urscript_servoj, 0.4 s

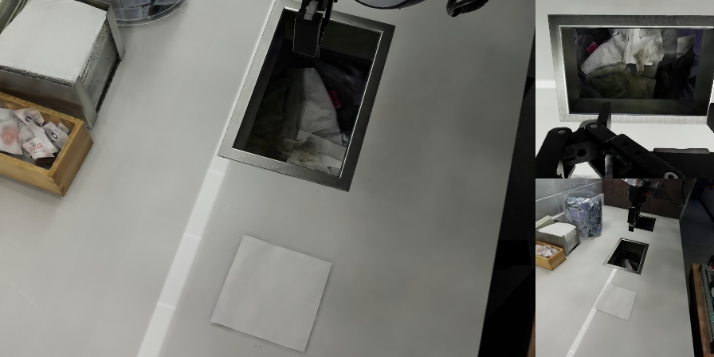R joints -19 -4 13 -132 -1 129 -9, 498 -59 156, -1 -3 -100, -4 100 -3, 88. Camera 368 503 907, 15 -41 -90, -94 -33 0
servoj([-0.3341, -0.0698, 0.2265, -2.3073, -0.0195, 2.2526, -0.1511])
rq_move(0)

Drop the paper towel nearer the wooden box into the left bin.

servoj([-0.3341, -0.0485, 0.2263, -2.2727, -0.0039, 2.2231, -0.1687])
rq_move(1)
